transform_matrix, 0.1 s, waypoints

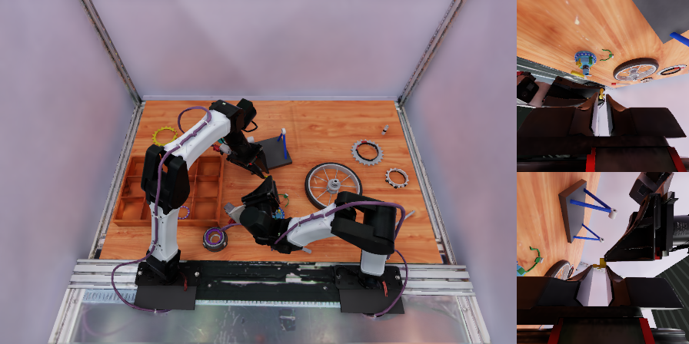R 258 -4 137, 98 12 -19, 13 36 92, 26. L 285 19 149, -20 -38 -90, 81 -58 6, 18. Camera -181 8 936, 51 3 -86, 2 -100 -2
right matrix: -0.174 0.134 0.976 0.258 0.927 0.358 0.116 -0.004 -0.333 0.924 -0.187 0.137; gripper: 0.026
left matrix: 0.545 0.813 -0.205 0.285 0.722 -0.579 -0.379 0.019 -0.427 0.058 -0.903 0.149; gripper: 0.018

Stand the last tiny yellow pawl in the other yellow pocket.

right matrix: -0.171 0.141 0.975 0.258 0.926 0.360 0.111 -0.004 -0.336 0.922 -0.192 0.137; gripper: 0.000
left matrix: 0.543 0.811 -0.217 0.284 0.717 -0.582 -0.383 0.019 -0.437 0.052 -0.898 0.147; gripper: 0.017
